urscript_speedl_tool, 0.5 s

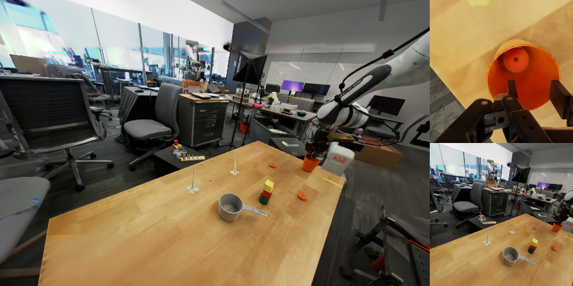R 620 353 682, -1 100 2, -99 -1 -17, 40. Camera 452, 5 44 90, 99 -12 0

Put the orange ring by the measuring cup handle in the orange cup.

speedl(in_tool([0.173, 0.187, 0.037, 0.00, 0.01, -0.19]), a=5)
rq_move(95)
